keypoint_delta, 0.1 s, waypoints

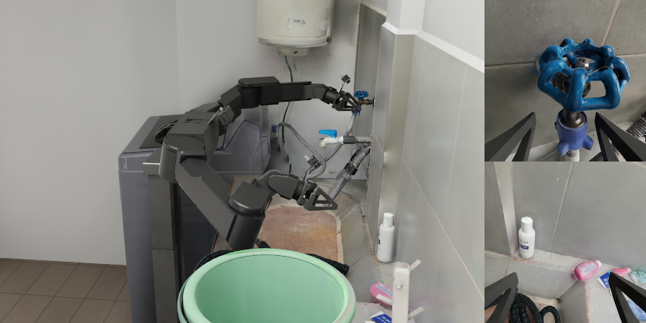R 246 609 1333, 93 34 -12, -3 -27 -96, 99. L 475 533 2117, 87 33 -37, -37 -8 -93, 63. Base. Camera 834, 0 34 94, 100 0 0

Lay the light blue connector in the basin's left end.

R500499500500499496500503504 L501499500497501496501502504 B500500499
